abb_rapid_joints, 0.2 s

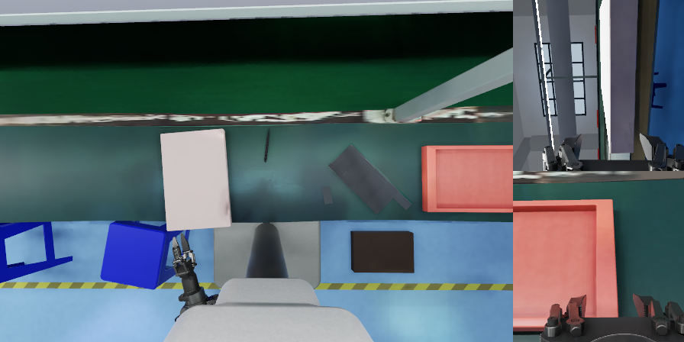R joints -121 23 62 44 57 -1 -52, 200 -825 58, 57 0 -82, 0 -100 0, 56. L joints 116 -73 -9 -81 52 24 -75, 101 284 32, 96 27 -5, -5 -2 -100, 70. Camera 296 0 849, 2 4 -100, -1 -100 -4
T_ROB_R: MoveAbsJ [-121.3,22.8,61.5,43.8,57.1,-0.9,-52.3], vmax, fine, tool0;
T_ROB_R: g_MoveTo 56.4;
T_ROB_L: MoveAbsJ [116.2,-72.7,-9.2,-81.1,52.1,24.3,-75.2], vmax, fine, tool0;
T_ROB_L: g_MoveTo 69.8;

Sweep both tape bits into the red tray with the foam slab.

T_ROB_R: g_MoveTo 55.6;
T_ROB_L: MoveAbsJ [116.2,-72.9,-9.4,-81.0,52.4,24.1,-75.1], vmax, fine, tool0;
T_ROB_L: g_MoveTo 70.7;
